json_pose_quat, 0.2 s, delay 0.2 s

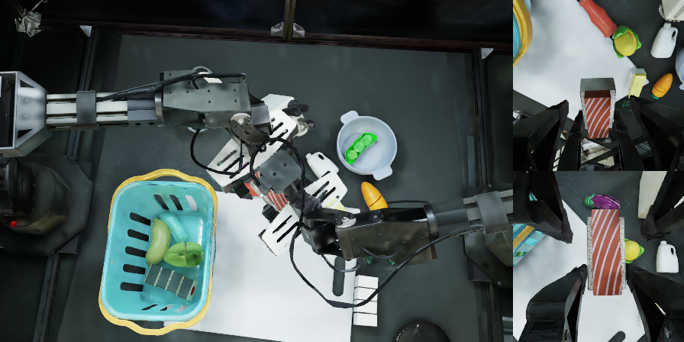R 4 -2 179, 41 41 -81, 71 -70 0, 36. L 33 26 194, -15 -16 -98, 72 -70 0, 64. Camera -187 23 980, 29 2 -96, 7 -100 0
{"right": {"position": [0.004, -0.002, 0.179], "rotation": [0.117, -0.878, -0.367, -0.283], "gripper": 0.036}, "left": {"position": [0.033, 0.026, 0.194], "rotation": [0.044, 0.916, 0.386, -0.099], "gripper": 0.064}}

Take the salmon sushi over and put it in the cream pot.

{"right": {"gripper": 0.026}, "left": {"position": [0.029, 0.025, 0.181], "rotation": [0.039, 0.918, 0.381, -0.098]}}
